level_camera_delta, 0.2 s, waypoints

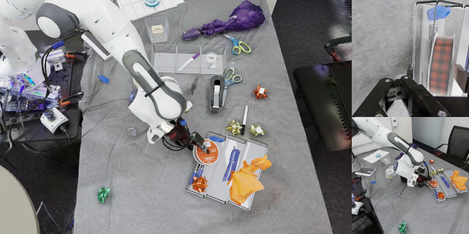R 84 1116 438, 68 68 -28, 63 -73 -25, 62. Camera 1161, 0 89 46, 100 0 0

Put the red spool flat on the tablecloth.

R501492499500500499501
